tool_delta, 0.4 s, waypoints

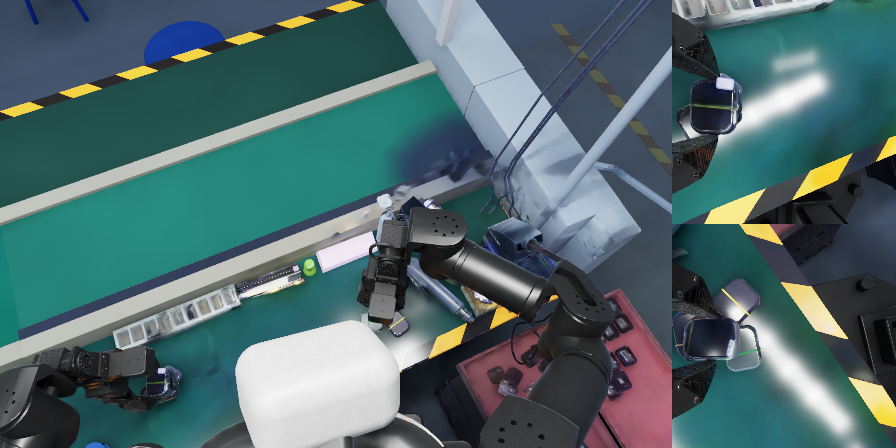R 98 1169 337, -3 98 -17, -98 0 18, 44. L -366 1136 165, 35 94 3, 9 0 -100, 56. Camera 1227, 0 91 42, 100 0 0

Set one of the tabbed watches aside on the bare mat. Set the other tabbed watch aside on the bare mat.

R516511485500500501488 L522492487499500502484
